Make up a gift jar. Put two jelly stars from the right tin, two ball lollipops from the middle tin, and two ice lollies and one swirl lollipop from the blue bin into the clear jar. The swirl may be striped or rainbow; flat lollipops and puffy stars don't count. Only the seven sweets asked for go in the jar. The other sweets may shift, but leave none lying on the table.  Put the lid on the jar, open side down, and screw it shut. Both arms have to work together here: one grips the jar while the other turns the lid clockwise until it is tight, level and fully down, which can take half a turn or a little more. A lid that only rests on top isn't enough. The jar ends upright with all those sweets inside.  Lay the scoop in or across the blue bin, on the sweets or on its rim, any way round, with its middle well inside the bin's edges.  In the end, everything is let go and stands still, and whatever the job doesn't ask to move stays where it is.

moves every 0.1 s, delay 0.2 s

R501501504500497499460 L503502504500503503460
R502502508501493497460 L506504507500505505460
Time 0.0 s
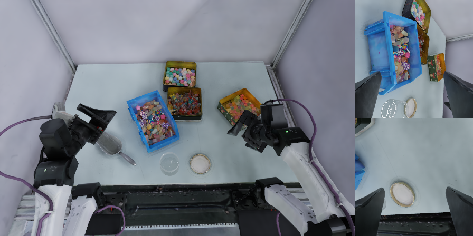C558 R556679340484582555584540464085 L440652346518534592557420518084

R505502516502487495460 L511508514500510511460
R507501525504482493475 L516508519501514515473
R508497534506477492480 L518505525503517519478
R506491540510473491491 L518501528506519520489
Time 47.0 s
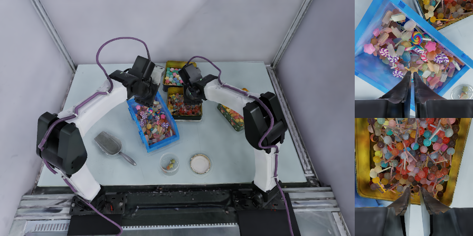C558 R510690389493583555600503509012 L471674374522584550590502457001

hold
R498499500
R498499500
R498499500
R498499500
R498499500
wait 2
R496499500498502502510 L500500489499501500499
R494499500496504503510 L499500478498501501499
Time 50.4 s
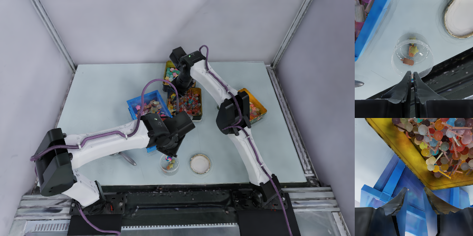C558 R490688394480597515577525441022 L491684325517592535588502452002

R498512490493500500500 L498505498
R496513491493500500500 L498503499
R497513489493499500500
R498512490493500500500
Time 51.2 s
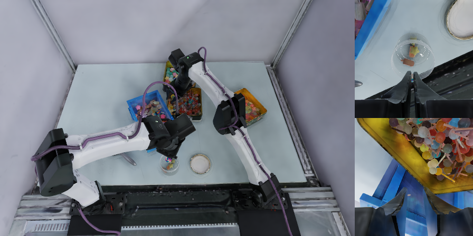C558 R488691395479597512575524438022 L491685324515592536589503454002

R500506490495499500500
R500506493496500499500
R500503495
R500500498
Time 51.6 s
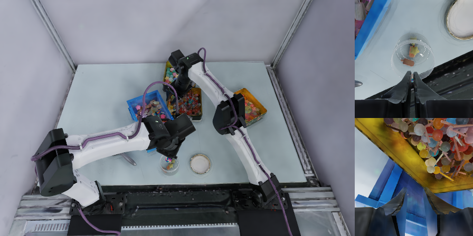C558 R488692393479597510575522438022 L491685324515592536589503454001

hold
hold
R498499501
hold
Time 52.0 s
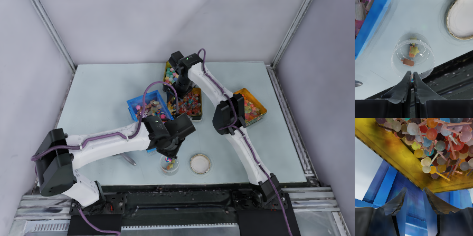C558 R489693392480598507575520437022 L491685324515592536589503454001

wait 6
R500507497498499499500 L500509500
R499514493496499498500 L500517500
R502520494495499498500 L500526500
R505523494494500497500 L502529501
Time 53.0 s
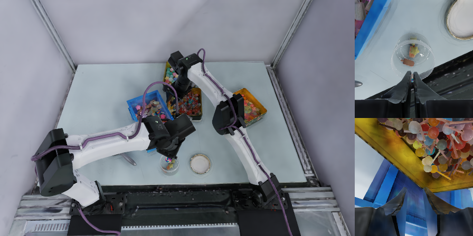C558 R488694392480598507575520437022 L491686324515592536589503454001

R504524494494500497500 L505531503
R503527494494499497500 L507532504
R503525494495499497500 L507531504
R503526493495499496500 L507529504
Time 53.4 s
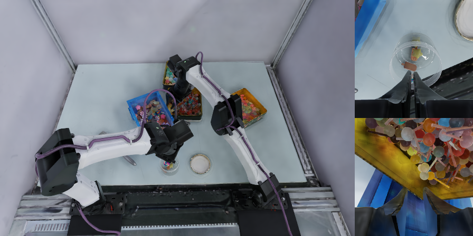C558 R488698391482598503576516437022 L489695323514592536589504454001

R504529493494499496500 L507519504
R505532493494499496500 L507510504
R505531493494499496500 L506504504
R506531493494500495500 L505503503
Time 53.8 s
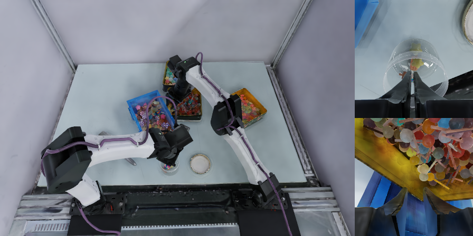C558 R488699391481598503576516437022 L490702323514592536589504454001

R506531493494500495500 L503503502
R507531493494499495500 L502503502
R507531493494500495500 L501503501499501500514
R506531493494500495500 L501503501499501500511
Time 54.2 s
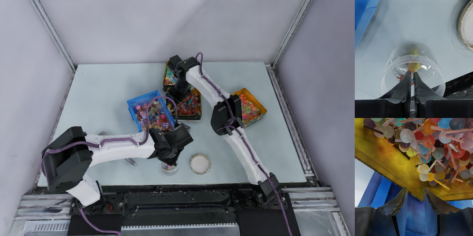C558 R488699391481598503576517437022 L491702324516592536589503454001

R506531493494499495500 L500501501499501500510
R507531493494499494500
R507531493494499494500
R507531493494500494500
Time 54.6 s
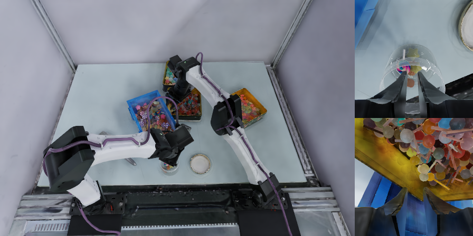C558 R488699391480598502576517437022 L491703324516592536588503453013

R507531493494500494500 L499489496
R507531493494500494500 L498478495
R508531493494500494478 L497464494500498498500
R508531493494500494478 L497449495501497495500
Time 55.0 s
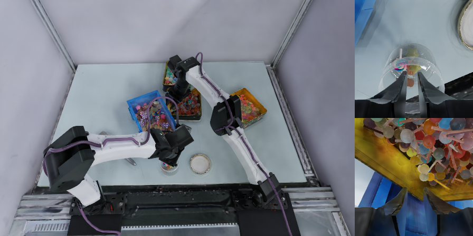C558 R487699391480598502576517437022 L491703323516592535588503452013

R509531491494499493486 L499452497502497494500
R508522492495499494500 L494452498502495492500
R506507496499499497500 L487455499501492492500
R504502498 L483454500500491491500
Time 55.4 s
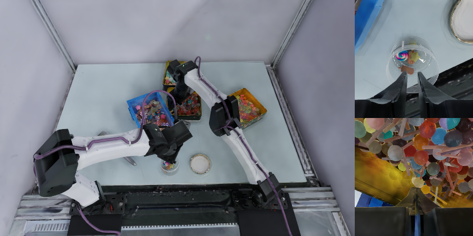C558 R488706390483598498576512436000 L491693323519591537588501453013

R504497499 L476455505501490489500
R504493499501499498500 L468459511501490487500
R503488500502499499500 L461466512501490488500
R503488500 L469480506499494493500
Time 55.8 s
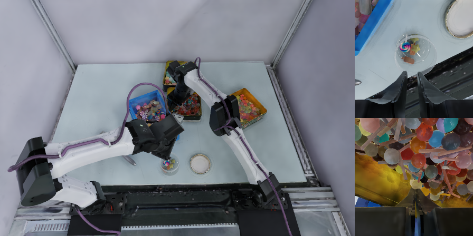C558 R488706389483599498576511436000 L487681324525588540591493459013

R502480501504499500500 L468487502498496495500
R502471502505499501500 L467489503498497495500
R501463503507499502500 L460486505499496492500
R501463503507499502500 L468486504500497493500
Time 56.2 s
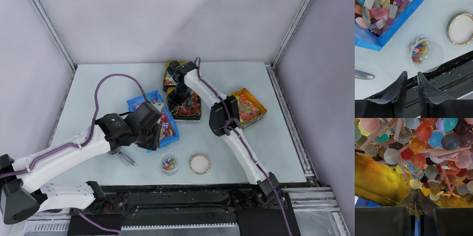C558 R488706389484599498576511436000 L478673328530584545593484467013

R501448503509499504500 L470486503500498493540
R499434504512499507500 L470489502499499493540
R498423505515499509500 L463490504498498492540
R496430507514499509500 L470491502499498493534
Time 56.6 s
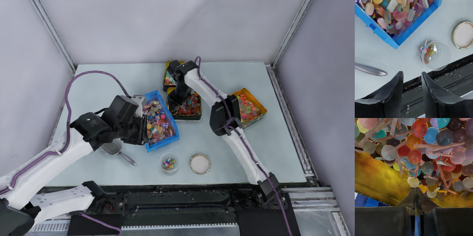C558 R489704389485599498576510436000 L468668332534581549594477474037

R495429507516499510500 L474491500500501492529
R495434504516499510500 L475493500499502491516
R496432499516499510500 L467493503499500490500
R495436501515499509500 L474494502500500492500
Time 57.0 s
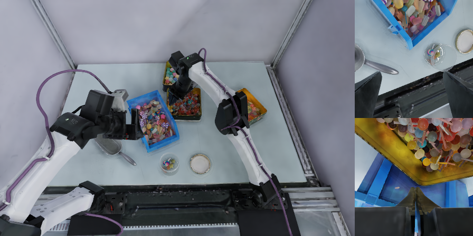C558 R490690388480598505575519437000 L457665336535578552594471480083

R493439499517496508500 L478492500501502491500
R494449493515492505500 L478491501501503489500
R496456487514489502500 L471489504501501488500
R495457480515484500500 L470489506502500488500
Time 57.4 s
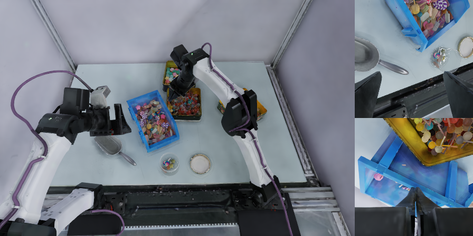C558 R489679386476596513575527440000 L446664339537575555592464487084

R496459474516480498500 L477486506503503488500
R497464466517476496500 L490484503504505491500
R497467462517474495500 L500484501505506493500
R497470461517474495500 L509486497504507495500
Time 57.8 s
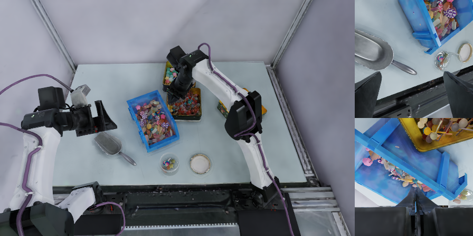C558 R488675378478596515584526453000 L433664342539572557590456495084

R497472463518474495500 L510488496503505496500
R497475464518474495500 L508489497503504497500
R498476465518474495500 L507489498502503497500
R497476465517474495500 L506490498502503497500
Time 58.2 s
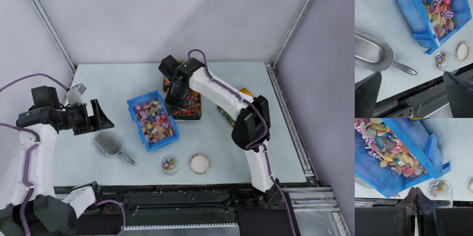C558 R488673364482597517595522476000 L432663342542570557588454492084

R498477465517475495500 L504492498502502498500
R498478465517475495500 L503496498
R499479465516475495500
R498482467516475495500
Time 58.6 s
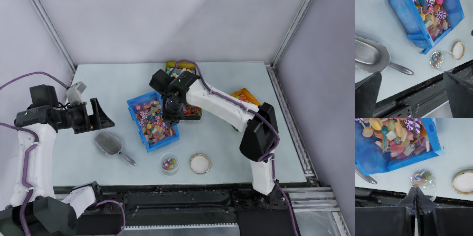C558 R488673347486596523599512507000 L434660342546568557587452488084

R498485470516476495500
R499493473514478496500
R498498476513481497500
R498504482511488501500
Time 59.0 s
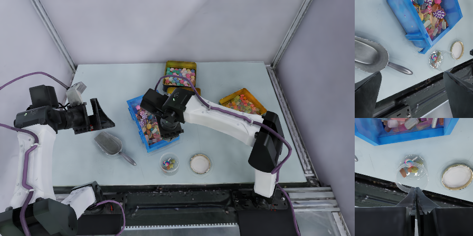C558 R488673332489595528594501534000 L434660342546568558587451488084

R496505488509494504500
R495504493508498506500
R492498498507500508500
R491496500506501509500
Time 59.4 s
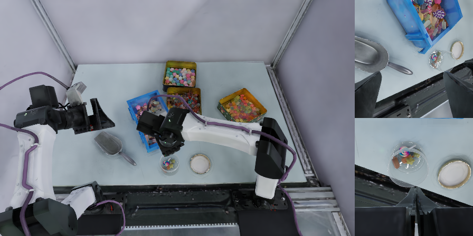C558 R490681323492595531588492547000 L434660342546568558587451488084

R491494502506502509500
R492492503505502509500
R492491503505502509500
R492491503505502509500
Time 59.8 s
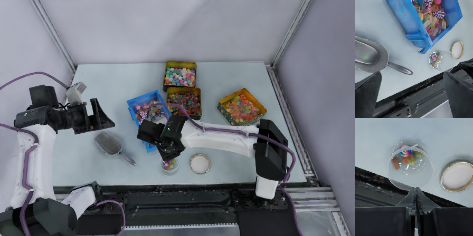C558 R490685321492594533587491548000 L434660342546568558587451488084

R492491502505502509500
R492491502504502508500
R492488503504502508500
R492486504504502508500
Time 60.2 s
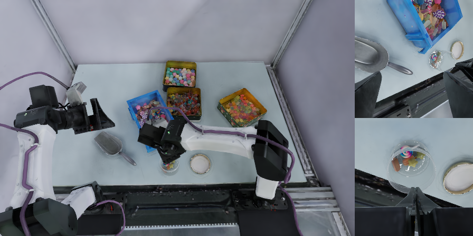C558 R490688320491594533587491548000 L434660342546568558587451488084

R493485505504502508500
R494485504504501507500
R495485505504501507500
R495485504504501507500
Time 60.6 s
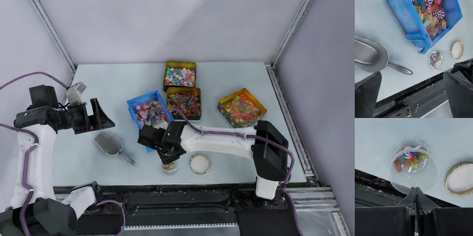C558 R489689320491594533588492547000 L434660342546568558587451488084

R495485504504501506500
R496489504503501505500
R497496502
hold
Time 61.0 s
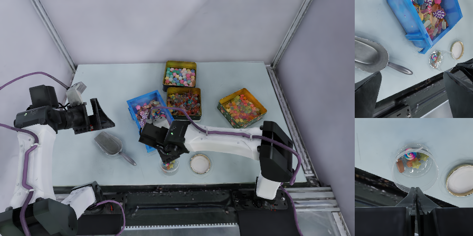C558 R488685320486592536588495547000 L434660342546568558587451488084

R500503500
R501503500
R502503499
R501502500
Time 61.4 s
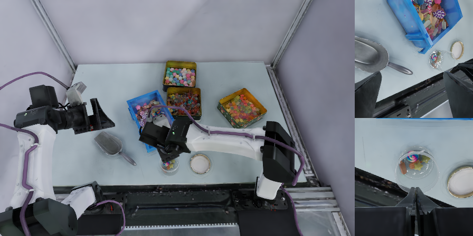C558 R487684321484591537589496546000 L434660342546568558587452488084

R501502500
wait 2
R501497505499504500514
R502493510498507501511
R504485520497514502510
R505478529496519504500
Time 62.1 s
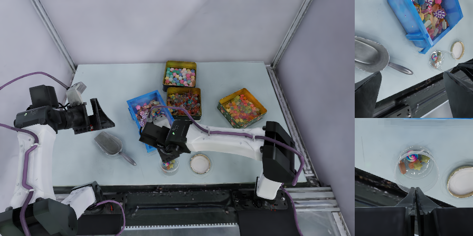C558 R488685321485592537589496546006 L434660342546568558587452488084

R505475538495524505500
R507479538493526505500
R508487536492526504500
R508493535491526504500
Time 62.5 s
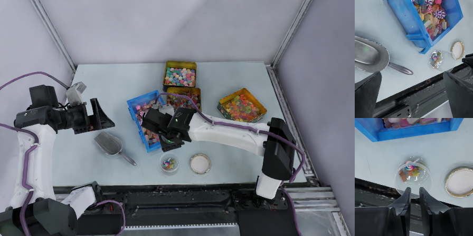C558 R488679328486591539595501532012 L434660342546568558587452488084

R508497536490525505500
R508499538490526506500
R508500539491526507500
R507500539491526507500
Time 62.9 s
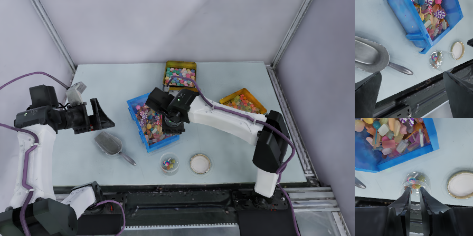C558 R490675344492592538600507503012 L434660342546568558587452488084

R505500538491525507500
R504499539491525508500
R505500539491526508500
R507501538491526507500
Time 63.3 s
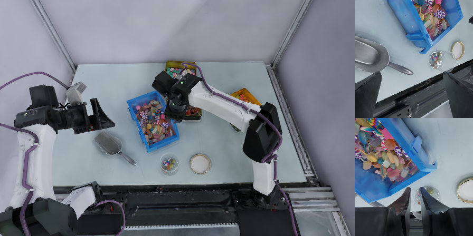C558 R491675358496594535597513477012 L434660342546568558587452488084

R507502537491526507500
R507504536491526507500
R507508531491525507500
R507512527490525507500
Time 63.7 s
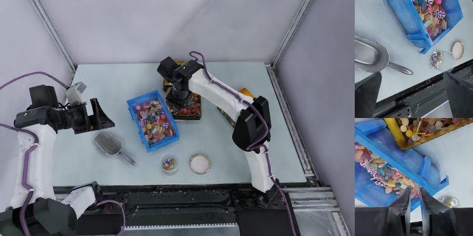C558 R492675373498595532586518453012 L434660342546568558587452488084

R507518521490519504500
R505522518489514502500
R504518510491508501500
R504520505491505500500
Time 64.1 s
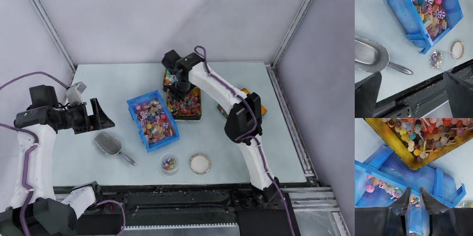C558 R494678383500596528573519434012 L434660342546568558587452488084

R505519500491503499500
R503517502492502499500
R503517503493502499500
R505513500493502499500
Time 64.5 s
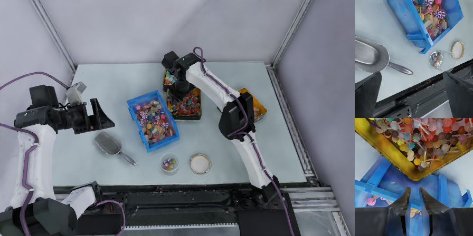C558 R494684386503597523570514430012 L434660342546568558587452488084

R506510498494502500500
R505508499495501500500
R504509500495501501500
R504512500495501500500
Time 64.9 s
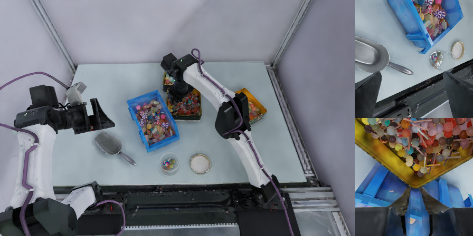C558 R494688387505598520570511429012 L434660342546568558587452488084

R504514501494501500500
R503512501495501500500
R503508501495501501500
R504504498496501501500
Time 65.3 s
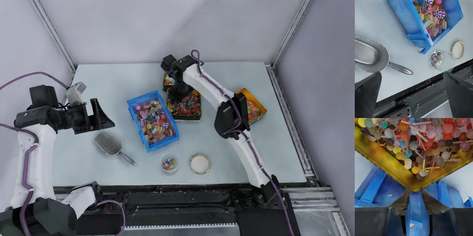C558 R494690388506598519570509429012 L434660342546568558587452488084

R504501499496501501500
R504501498496501501500
R504501498496501501500
R504502498496501501500
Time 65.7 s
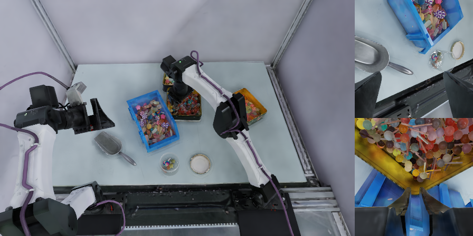C558 R494691388506598518570509429012 L434660342546568558587452488084

R503503498497501501500
R501503498
R499501498
R499501498
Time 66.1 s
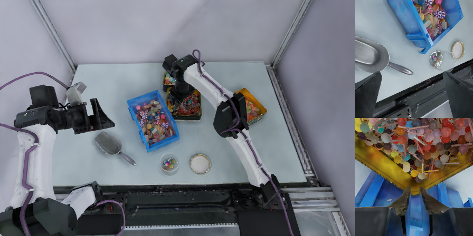C558 R495691388506599515569507428012 L434660342546568558587452488084

hold
hold
R500509499499502499500
R499517500498505498500
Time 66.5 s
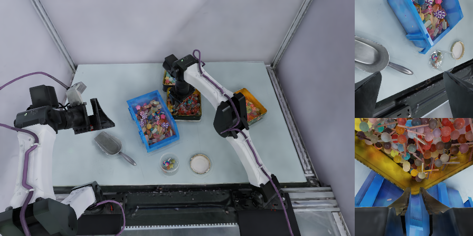C558 R495692388505599515569507428012 L434660342546568558587452488084

R499523501497505498500
R499528501496504497500
R500531500496502496500
R500528499496501497500
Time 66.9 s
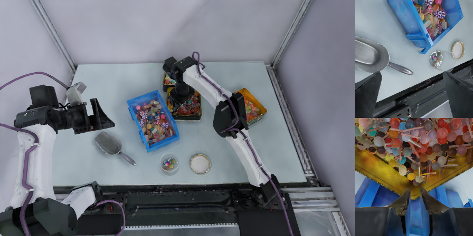C558 R496696387507599511566504425012 L434660342546568558587452488084

R500519500498501498500
R499513501499501498500
R499512501
R499514500499500498500
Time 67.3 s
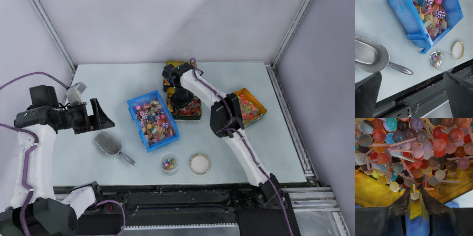C558 R497704386511599506566497425012 L434660342546568558587452488084

R499509501
R500509501
R500509501
R499509501
R499509501
R499509501
R500509501
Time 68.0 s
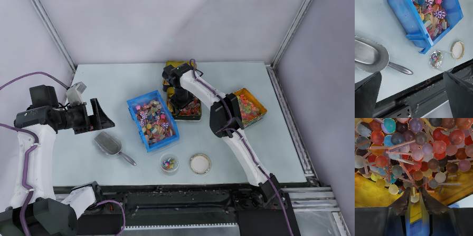C558 R497706386512599505565496424012 L434660342546568558587452488084

R500509502
R501509502500500499488
R500509502500500499488
R500509502500500499494
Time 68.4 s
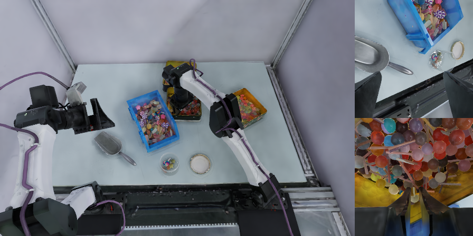C558 R497706386512599505565496424009 L434660342546568558587452488084

R500507502
R500507502
R500507502
R500507502
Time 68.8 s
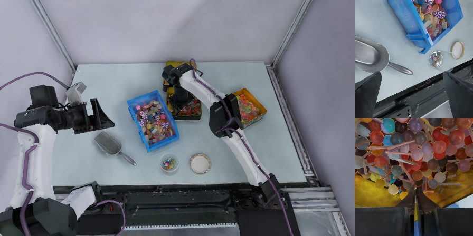C558 R497706386512599505565495425001 L434660342546568558587452488084

R500507502
R500500503502500500499
R499493504503501501499
R498482506505501502499
R497470507507500504499
R497449507511501507499
R497428507515500509499
R497429506514500509499
R495413505518500511499
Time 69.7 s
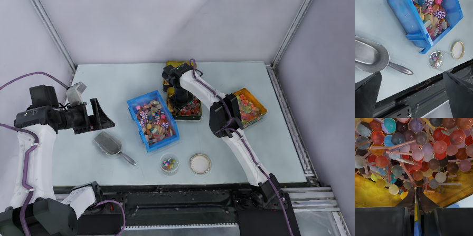C558 R497705386512599505565496425001 L434660342546568558587452488084

R496411500519500512499
R497424488516495509499
R495432482515489506499
R491447477514481503499
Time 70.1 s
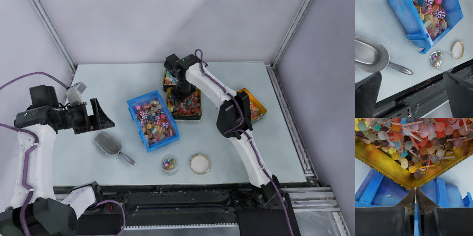C558 R496687386504599516565510425001 L434660342546568558587452488084

R490461473512475499499
R492473469510472496499
R493475469511472496499
R494475468512471496499
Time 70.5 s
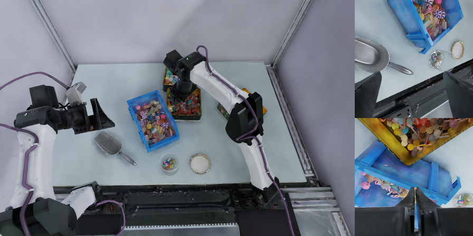C558 R494677378499597523575516436001 L434660342546568558587452488084

R494472467512471497499
R492471468513471498499
R492472469513471498499
R494475468512471497499
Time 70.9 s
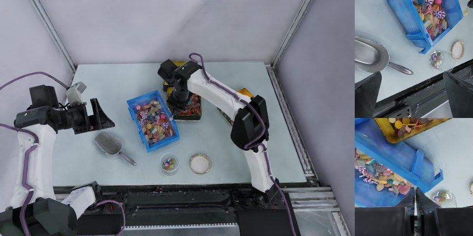C558 R493678367499597524589512455001 L434660342546568558587452488084

R494477468512471497499
R494477469512471497499
R494478468512471497499
R494477469512471498499
